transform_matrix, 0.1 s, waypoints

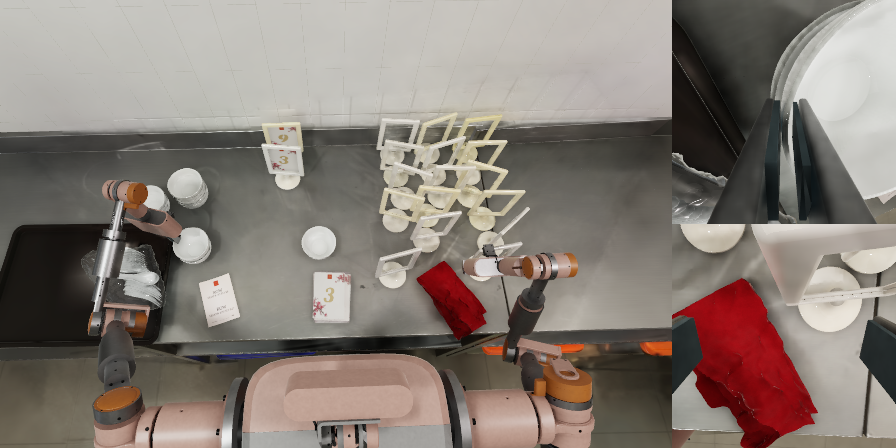R 374 -405 168, 31 2 -95, 3 -100 -1, 78. L 521 504 85, -9 -20 -98, -32 -92 22, 5. Camera 46 15 1277, 39 -1 -92, -4 -100 0
right matrix: 0.949 0.027 0.313 0.374 0.022 -1.000 0.019 -0.405 0.313 -0.012 -0.950 0.168; gripper: 0.078
left matrix: 0.942 -0.325 -0.086 0.521 -0.335 -0.921 -0.198 0.504 -0.015 0.215 -0.976 0.085; gripper: 0.005

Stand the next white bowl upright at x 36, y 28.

right matrix: 0.950 0.026 0.313 0.374 0.021 -1.000 0.020 -0.406 0.313 -0.012 -0.950 0.168
left matrix: 0.942 -0.327 -0.081 0.526 -0.337 -0.921 -0.196 0.502 -0.010 0.212 -0.977 0.126; gripper: 0.000
